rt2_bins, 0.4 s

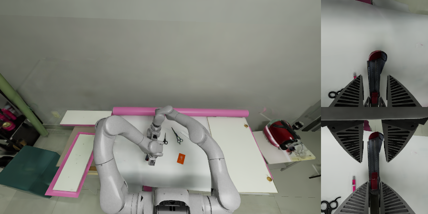R 470 131 118, -14 22 -97, 1 98 22, 22. L 402 133 112, 35 20 -92, -1 98 21, 53. Camera -101 58 1227, 66 0 -75, 3 -100 2

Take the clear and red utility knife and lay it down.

0 128 128 128 128 128 128 255 127 129 128 128 129 129 145
